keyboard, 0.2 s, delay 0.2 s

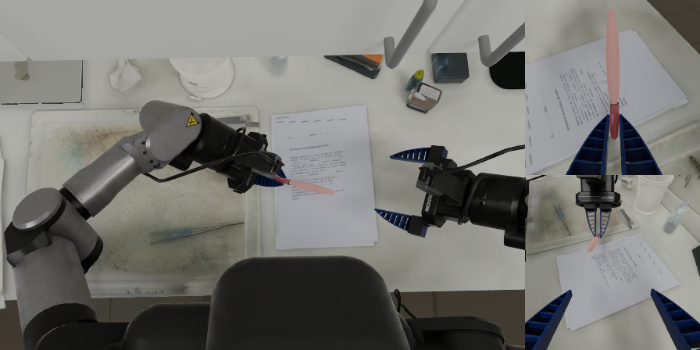R 241 963 156, -74 62 25, 31 -2 95, 102. L 32 1058 185, 70 67 -25, -34 0 -94, 12. Camera 1120, 0 98 18, 100 0 0

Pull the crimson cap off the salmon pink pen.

L> x12
